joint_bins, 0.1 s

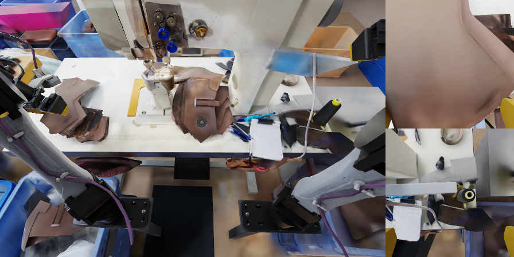R joints -40 89 110 -87 -19 -36, 274 -394 314, 50 0 -87, -1 -100 0, 93. L joints 47 123 104 -80 16 61, 289 477 89, 10 -29 -95, -23 -94 26, 92. Camera -84 -1 553, 56 2 -83, 3 -100 -1

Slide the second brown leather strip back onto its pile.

128 128 128 128 128 128 255 127 125 124 130 128 126 255
